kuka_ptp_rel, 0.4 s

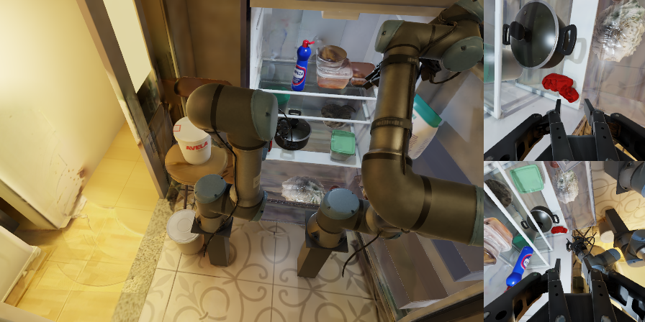R joints -99 -63 -92 -106 120 99, 298 -271 859, 21 47 -85, -95 29 -7, 36. L joints -98 -90 -148 -3 90 73, 401 42 431, 48 -7 -88, -87 -16 -46, 38. Camera -538 38 1384, 64 9 -77, 14 -99 0

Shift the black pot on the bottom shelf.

L: PTP_REL {A1 -13.47, A2 -26.86, A3 3.89, A4 36.46, A5 13.96, A6 -3.11}
